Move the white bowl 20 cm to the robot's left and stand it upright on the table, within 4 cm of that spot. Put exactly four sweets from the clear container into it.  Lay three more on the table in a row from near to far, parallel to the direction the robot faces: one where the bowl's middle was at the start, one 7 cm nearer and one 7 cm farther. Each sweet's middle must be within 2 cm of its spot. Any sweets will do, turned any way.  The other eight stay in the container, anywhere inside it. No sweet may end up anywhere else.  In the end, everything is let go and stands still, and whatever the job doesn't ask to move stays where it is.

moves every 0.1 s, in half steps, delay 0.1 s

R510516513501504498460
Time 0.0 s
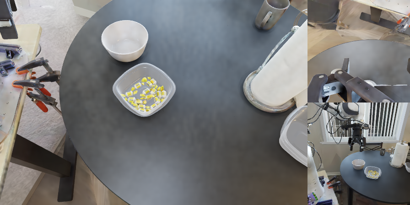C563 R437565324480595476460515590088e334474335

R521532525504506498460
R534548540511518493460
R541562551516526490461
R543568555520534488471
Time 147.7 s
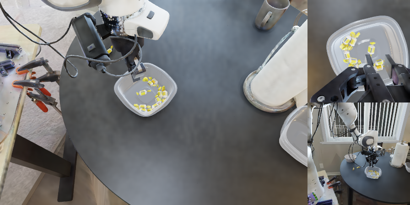C563 R488616336503600495457505590025e392480337

R530500511509488508500
R528502510508490506500
R525506507508494506500
R521510506508496506500
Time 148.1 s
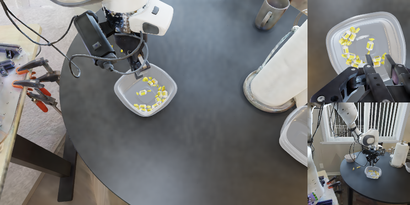C563 R490614336502600497452504588025e392481337

R516512505506498505500
R515512507506498505500
R515510507506498505500
R515508504506498505500
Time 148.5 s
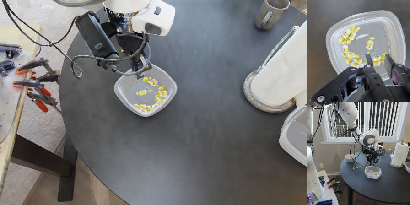C563 R491615337501600498452503587025e393481337

R512506502
R507504501
hold
hold
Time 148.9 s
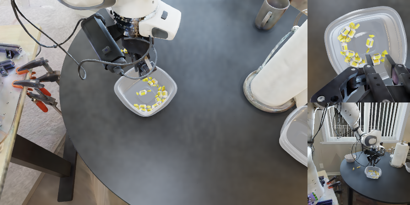C563 R493616337500600500451500587025e396483336

R496498502
R497496500
R496496499
R496496499
R496496499
R496496499
R496496499
R496496499
R496496499
R496498499
R496498499
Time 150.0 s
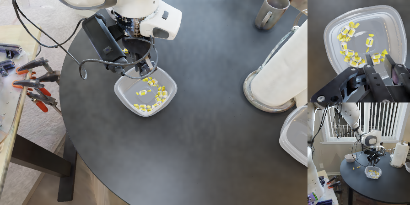C563 R493616337499600500451500587025e396483336

R496500499
R496500499
R496500499
hold
hold
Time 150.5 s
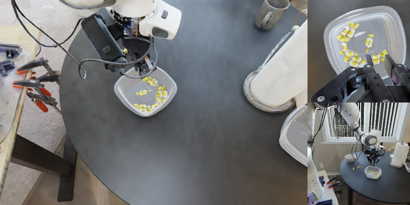C563 R492616337499600500451500587025e396482336

hold
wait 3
R503522500498508499500
R506542499498516499500
R510564500498524499500
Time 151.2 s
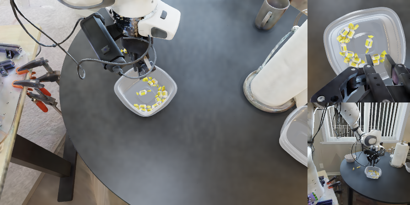C563 R492616337499600500452499588025e396483336

R517582501500530497500
R522596502500534497500
R523600503500534497500
R522578505500526497500
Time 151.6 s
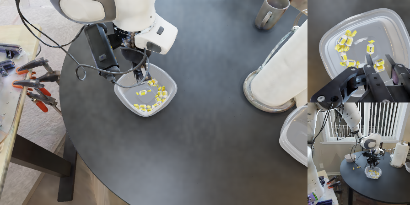C563 R491625337498600500465499594025e400485336

R523570506498516496500
R525560504498510496500
R527554504498506496500
R526548503
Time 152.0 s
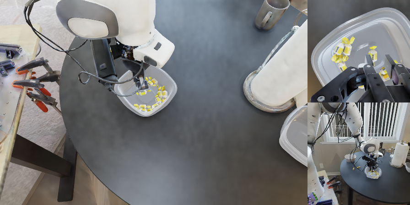C563 R490633337498600500473499596025e405489337

R526544503
R527538504
R527534504
R527532504
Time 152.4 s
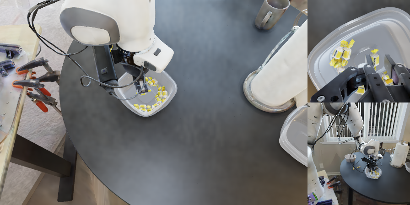C563 R490637337498600500474500596025e408491337

R525530504
R523530503
R522532505
R520532504
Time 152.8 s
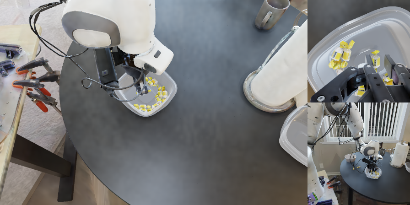C563 R490639337498600500474500596025e409492337

R519532505
R519528505
R521524506
R522520505
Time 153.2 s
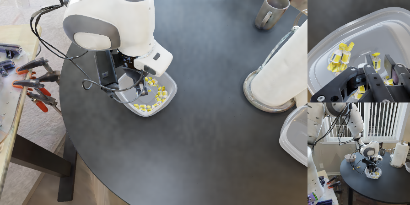C563 R490641337498600500474500596025e410493337

R522518505
R522518505
R522518505
R519518505
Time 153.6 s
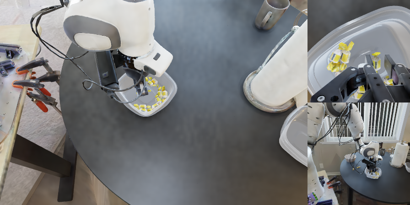C563 R490641337499600500474500597025e410493337

R514514501
R510508500
R504502498
hold
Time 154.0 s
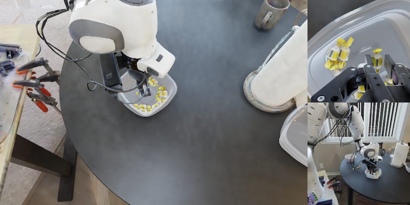C563 R493644337500600499474501597025e412495338

R498496499
R497496500
R496496502
R496496502
R496496502
R496496502
R496496502
R497496500
R496496499
R496496499
R496496499
R496496499
R496496499
R494498501
R494498501
